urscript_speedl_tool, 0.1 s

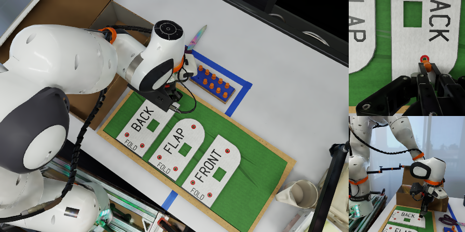R -90 987 343, -13 98 -17, -81 -1 58, 12. Camera 1051, -5 96 28, 100 5 0

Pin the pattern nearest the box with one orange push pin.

speedl(in_tool([0.004, -0.001, 0.001, 0.00, 0.00, 0.00]), a=5)
rq_move(255)
